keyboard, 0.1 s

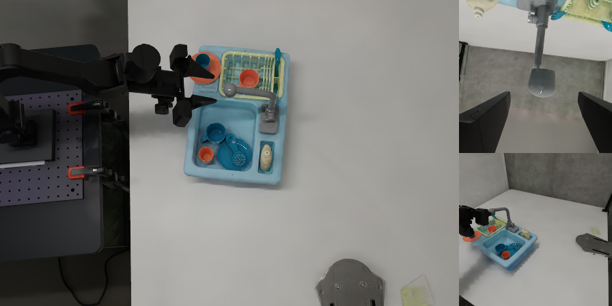R -49 912 378, 91 40 4, -10 11 99, 60. Camera 1207, -1 97 24, 100 1 0

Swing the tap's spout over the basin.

> d6 f1 s2 j3 x1
